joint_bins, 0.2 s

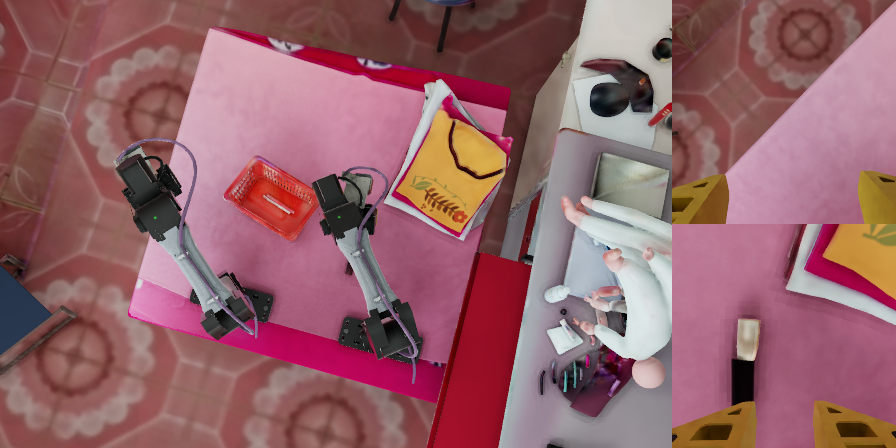R joints 38 84 72 -70 24 29, 260 -70 163, 35 -23 -91, 8 -96 27, 21. L joints 48 69 86 -75 0 0, 179 390 286, 36 40 -85, 75 -66 0, 54. Camera -100 -104 1957, 18 5 -98, 27 -96 0

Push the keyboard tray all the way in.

120 115 112 132 139 148 60 128 128 128 128 128 128 150
